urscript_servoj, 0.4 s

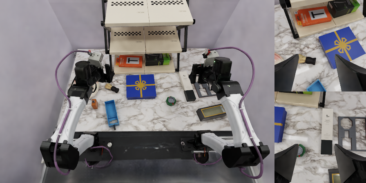R joints 3 60 66 -39 -5 -3, 310 -277 266, 83 13 -54, 15 -99 0, 70. L joints -7 60 55 -15 17 -3, 341 215 264, 86 -39 -33, -37 -92 14, 71. Camera -179 54 929, 51 -1 -86, -1 -100 0
servoj([0.0520, 1.0399, 1.1527, -0.6757, -0.0815, -0.0599]) # right
rq_move(41) # right
servoj([-0.1193, 1.0527, 0.9662, -0.2548, 0.3029, -0.0585]) # left
rq_move(38) # left

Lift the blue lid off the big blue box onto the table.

servoj([0.1016, 1.2883, 1.2017, -0.6496, -0.4704, -0.4978]) # right
servoj([-0.0761, 1.3677, 1.1622, -0.5199, 0.7010, 0.5373]) # left
rq_move(40) # left
